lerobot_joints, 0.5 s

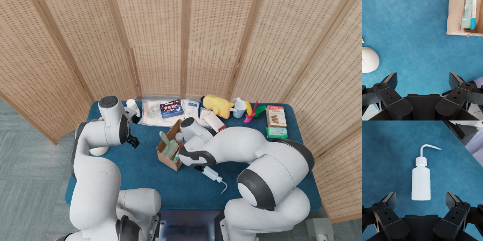R joints 0 -2 37 -150 -9 124 121, 275 -74 117, -23 -36 -91, -85 53 0, 80. L joints 10 -44 4 -161 3 117 -7, 297 327 276, -1 0 -100, -44 -90 0, 85. Camera -145 39 1226, 52 3 -85, 7 -100 1
{"right_j1.pos": 0.2, "right_j2.pos": -1.7, "right_j3.pos": 37.0, "right_j4.pos": -149.9, "right_j5.pos": -9.0, "right_j6.pos": 124.5, "right_j7.pos": 121.2, "right_grip.pos": 94, "left_j1.pos": 10.3, "left_j2.pos": -43.8, "left_j3.pos": 3.8, "left_j4.pos": -161.0, "left_j5.pos": 3.2, "left_j6.pos": 117.0, "left_j7.pos": -7.0, "left_grip.pos": 100}

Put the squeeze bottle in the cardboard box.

{"right_j1.pos": 0.3, "right_j2.pos": 5.8, "right_j3.pos": 36.8, "right_j4.pos": -145.4, "right_j5.pos": -14.8, "right_j6.pos": 120.2, "right_j7.pos": 126.9, "right_grip.pos": 94, "left_j1.pos": 10.3, "left_j2.pos": -43.8, "left_j3.pos": 3.8, "left_j4.pos": -161.0, "left_j5.pos": 3.2, "left_j6.pos": 117.0, "left_j7.pos": -7.0, "left_grip.pos": 100}
